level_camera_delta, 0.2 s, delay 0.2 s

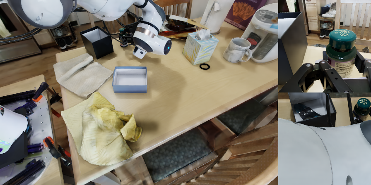R -99 441 787, -66 24 71, 74 3 67, 49. Camera 506, -1 79 62, 100 1 0

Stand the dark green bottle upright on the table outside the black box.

R501506502501499498460
